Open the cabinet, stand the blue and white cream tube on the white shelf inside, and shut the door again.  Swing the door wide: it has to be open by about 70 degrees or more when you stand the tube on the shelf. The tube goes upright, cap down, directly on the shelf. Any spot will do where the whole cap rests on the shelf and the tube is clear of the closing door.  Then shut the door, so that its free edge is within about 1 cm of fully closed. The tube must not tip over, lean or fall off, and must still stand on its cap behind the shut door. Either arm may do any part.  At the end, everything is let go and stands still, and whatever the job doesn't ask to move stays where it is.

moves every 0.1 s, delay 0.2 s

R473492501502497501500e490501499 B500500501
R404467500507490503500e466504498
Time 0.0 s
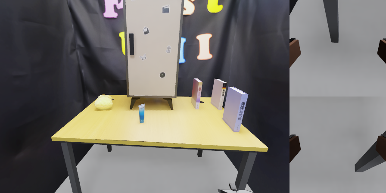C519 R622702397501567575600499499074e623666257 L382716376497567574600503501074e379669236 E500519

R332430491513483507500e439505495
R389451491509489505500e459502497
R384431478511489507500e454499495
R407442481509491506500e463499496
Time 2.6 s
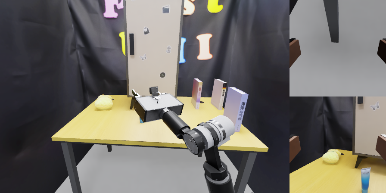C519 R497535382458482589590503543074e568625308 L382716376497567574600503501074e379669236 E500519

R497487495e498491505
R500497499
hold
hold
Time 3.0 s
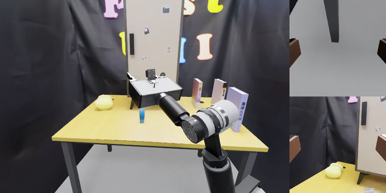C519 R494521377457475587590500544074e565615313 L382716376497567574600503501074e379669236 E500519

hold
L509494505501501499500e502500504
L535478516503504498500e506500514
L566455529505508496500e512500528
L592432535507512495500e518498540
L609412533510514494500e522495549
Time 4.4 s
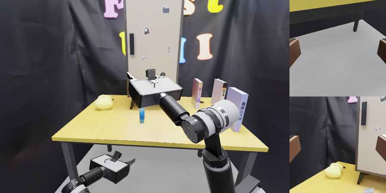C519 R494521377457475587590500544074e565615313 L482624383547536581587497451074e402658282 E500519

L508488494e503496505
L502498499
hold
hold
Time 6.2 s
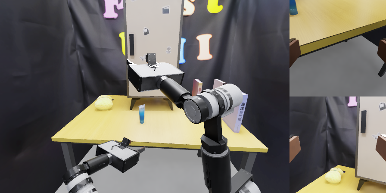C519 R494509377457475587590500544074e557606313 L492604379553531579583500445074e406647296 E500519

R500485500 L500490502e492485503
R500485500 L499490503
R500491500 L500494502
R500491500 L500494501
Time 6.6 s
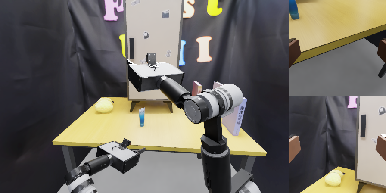C519 R493510380458475587590500543074e555607315 L490607383553531579583500444074e402649301 E500519

R500487500 L500492502
R500485501 L500490503
R500485501 L500490503
R500485500 L500490502
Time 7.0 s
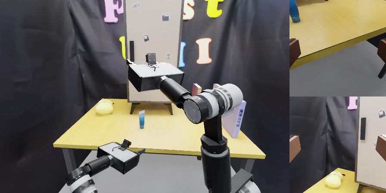C519 R490509379458475587590500544074e554607314 L488608382553531579583500444074e399648298 E500519

R500485500 L499490502
R499485500 L499490503
R499491500 L500494502
R500491500 L500494501
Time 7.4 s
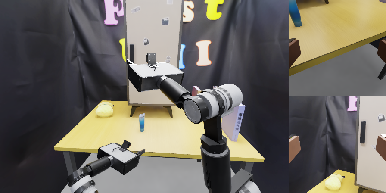C519 R493506382458475587590500544074e556604317 L491607387553531579583500444074e401646301 E500519

R500488500 L500492502
R500485500 L500490503
R500485500 L500490503
R500485501 L500490502
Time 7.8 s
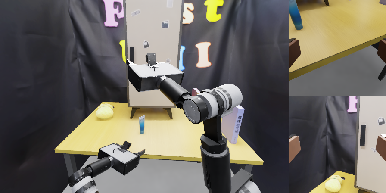C519 R492510381457475587590500544074e556608316 L490613386552531579583500445074e400651298 E500519

R500485501 L500490502
R500485500 L500490503
R500491500 L500494502
R500491500 L499494501
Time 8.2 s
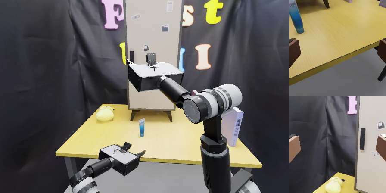C519 R494507380458475587590500543074e556605315 L492612387553531579583500444074e400648298 E500519

R500488500 L499492502
R500486500 L500490503
R500485500 L500490503
R500485500 L500490502
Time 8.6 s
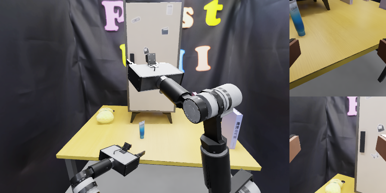C519 R492513378458475587590500543074e555610313 L490619385553531579583500444074e398654295 E500519

R500485501 L500490502
R500485501 L500490503
R500491500 L500494502
R500498500 L500498500
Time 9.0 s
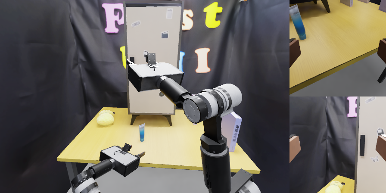C520 R493512381457474586589500545074e557610316 L491620389552531580584500445074e399654296 E500519

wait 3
R500500500500500500500 B505502499
B509504498
B513506498
B517508497
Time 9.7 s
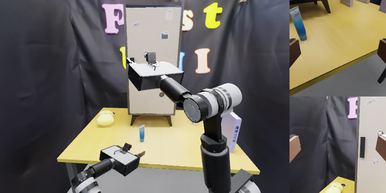C520 R493512381457474586589500545074e557610317 L491620390552531580584500445074e399654297 E500519

B518509497
B518510496
B519510496
B518510496
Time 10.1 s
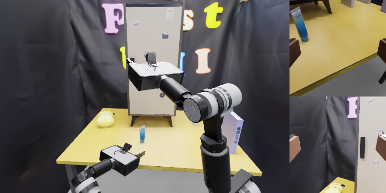C520 R494512382457474586590500544074e557610317 L491620390553531579583500445074e399654298 E500519

B519510496
B519510496
B519510496
B518510496
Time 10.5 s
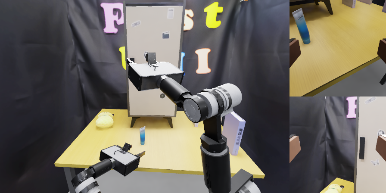C520 R494507384458474587590500543074e556606317 L491615392554531579583500444074e398650301 E500519

B518510496
B518510496
B518509496
B519509496
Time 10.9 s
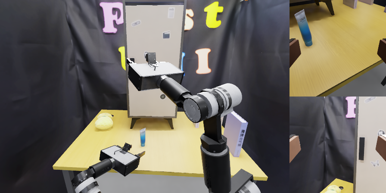C519 R493510382457474587590500544074e556608317 L491618391553531579583500445074e399652299 E500519

B519509496
B519510496
B518510496
B518510496
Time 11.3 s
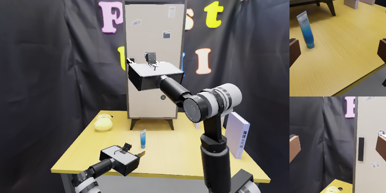C519 R493509381458474587590500544074e556607315 L490617389553531579583500444074e398651297 E500519

B518510496
B518510496
B518510496
B518510496
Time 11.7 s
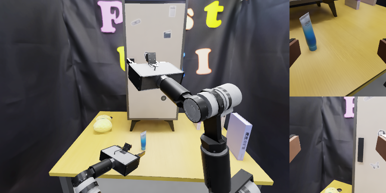C519 R494510382457474586590500545074e557608316 L491618390552531579583500445074e400652298 E500519

B518510496
B519510496
B519509496
B519509496
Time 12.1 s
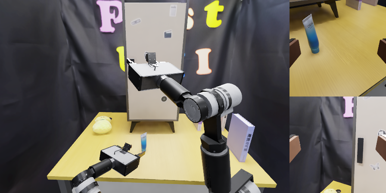C520 R493512382458474587590500544074e556610316 L491620390553531579583500444074e398654299 E500519

B519510496
B518510496
B518510496
B518510496
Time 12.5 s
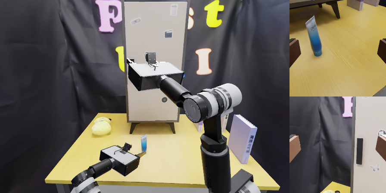C519 R496512381458474587590500544074e558610315 L493620389553531579583500444074e401654298 E500519

B518510496
B518510496
B518510496
B518510496
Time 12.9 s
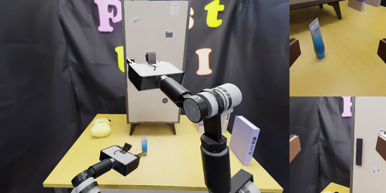C519 R493510381458474587590500544074e556608316 L490618390553531579583500444074e398652298 E500519

B519509496
B519509496
B519509496
B518510496
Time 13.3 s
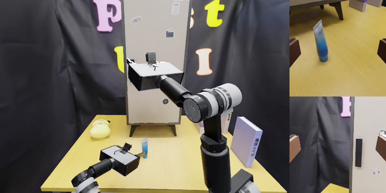C519 R494509382457474587590500544074e557607316 L492617390553531579583500444074e400651298 E500519

B518510496
B518510496
B518510496
B518510496
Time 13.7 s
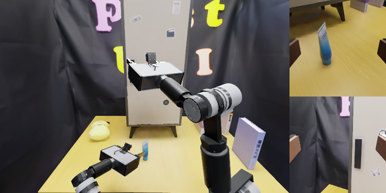C519 R495508385456474586589500545074e559607320 L493617393552531580584500445074e401651300 E500519

B519510495
B519510496
B519510496
B518510496
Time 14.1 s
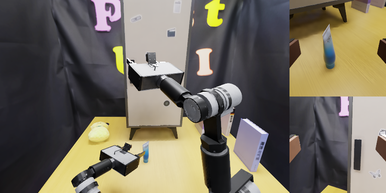C520 R493512381458474587590500543074e556610315 L491620390554531579583500444074e398654299 E500519

B518510496
B518510496
B518510496
B518510496
